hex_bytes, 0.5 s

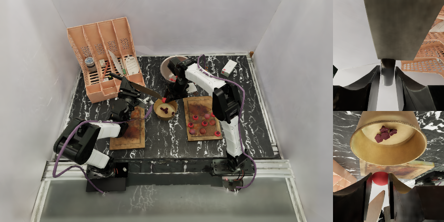R 1 858 544, -25 97 -8, 28 -1 -96, 26. L -206 745 574, 13 -3 99, -31 95 7, 22. Camera 971, -1 88 48, 100 1 0

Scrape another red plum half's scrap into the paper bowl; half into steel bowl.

8067FF800800800800BDE805801805800800800FFF
